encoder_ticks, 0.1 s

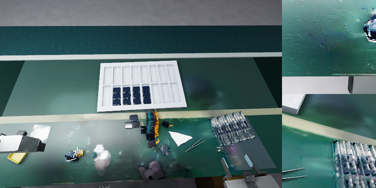R joints 59 -85 72 118 -46 -25 -152, 315 -406 189, 93 1 -36, 12 -96 27, 82. L joints -122 -89 106 -109 -15 140 -25, 386 407 197, -2 0 -100, 0 -100 0, 82. Camera 342 -12 770, 43 -4 -90, -3 -100 3
2719,1078,2869,3394,1522,1760,320,82,660,1031,3260,811,1877,3636,1766,82

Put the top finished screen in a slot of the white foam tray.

2720,1078,2868,3395,1522,1758,320,82,669,1035,3266,804,1864,3628,1790,82
